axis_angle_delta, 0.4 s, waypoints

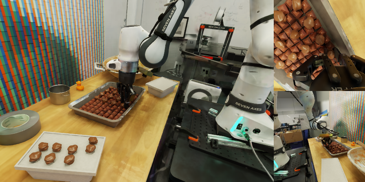R 477 109 43, 1 0 -100, -87 49 0, 23. Camera 194 665 417, 34 -83 -44, -90 -42 11

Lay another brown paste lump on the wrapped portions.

position: 0.1 0.0 -0.2; rotation: 0.07 0.99 -0.09 0.4
